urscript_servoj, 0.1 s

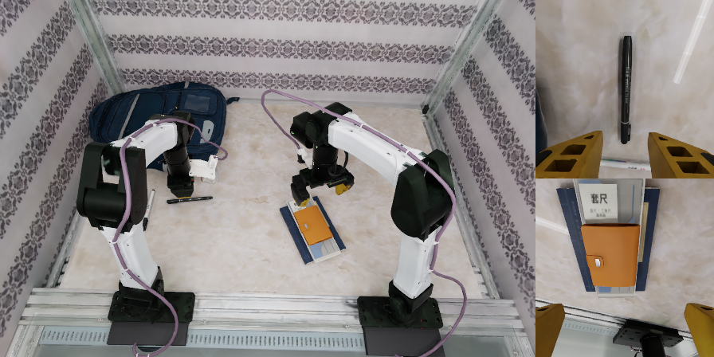R joints 36 110 97 -87 -3 13, 254 -111 138, -18 -8 -98, 38 -93 1, 92. L joints -8 104 73 -60 1 75, 314 263 69, -3 1 -100, -99 -14 2, 31. Camera -190 41 870, 56 -1 -83, 1 -100 3
servoj([0.6299, 1.9275, 1.6868, -1.5175, -0.0453, 0.2281]) # right
rq_move(2) # right
servoj([-0.1387, 1.8115, 1.2721, -1.0540, 0.0106, 1.3058]) # left
rq_move(169) # left

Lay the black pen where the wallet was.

rq_move(0) # right
servoj([-0.1404, 1.8028, 1.2634, -1.0369, 0.0096, 1.3028]) # left
rq_move(167) # left
